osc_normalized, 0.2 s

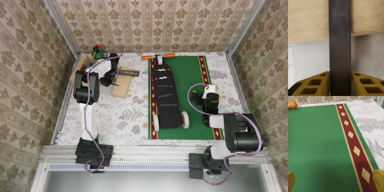R 377 -287 82, 90 -2 -43, -2 -100 -1, 93. L 434 330 39, 9 39 -92, 97 -23 -1, 21. Camera -149 -9 938, 48 7 -87, 10 -99 -3

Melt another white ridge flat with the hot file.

[0.000, 0.000, 0.000, 0.000, 0.000, 0.000, -1.00, 0.031, -0.075, 0.141, -0.027, -0.069, -0.051, 1.00]
